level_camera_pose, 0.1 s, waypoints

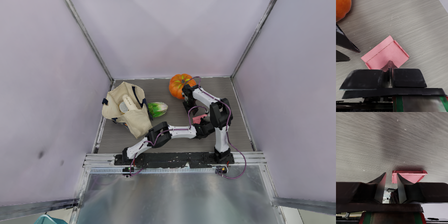R 156 897 493, 0 100 0, 95 0 32, 34. L 251 907 418, 33 53 79, 92 0 -38, 0. Camera 951, -2 87 50, 100 3 0
R539724373500600500595500532034 L563727355533553579592500462000

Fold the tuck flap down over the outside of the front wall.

R539725373499600502595501531034
